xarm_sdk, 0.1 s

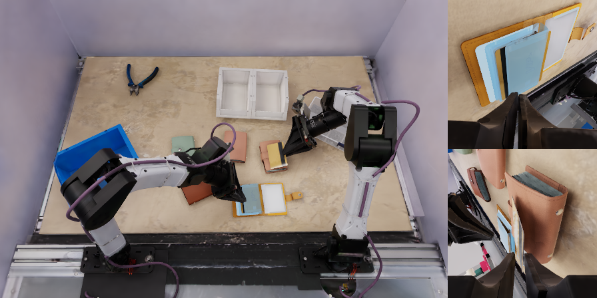R 324 -188 56, -16 83 -54, 6 -53 -84, 10. L 173 -43 46, 4 -65 -76, 7 -76 65, 0. Camera -162 10 959, 48 0 -88, 0 -100 0
right.set_servo_cartesian([323.7, -188.4, 56.3, -122.4, 1.8, 9.5])
right.set_gripper_position(98)
left.set_servo_cartesian([172.5, -42.7, 46.4, 139.4, 0.8, 4.5])
left.set_gripper_position(0)

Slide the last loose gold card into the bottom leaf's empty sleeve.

right.set_servo_cartesian([327.1, -188.5, 63.9, -120.5, 1.0, 9.0])
right.set_gripper_position(94)
left.set_servo_cartesian([172.6, -42.7, 46.4, 139.3, 0.7, 4.4])
left.set_gripper_position(2)
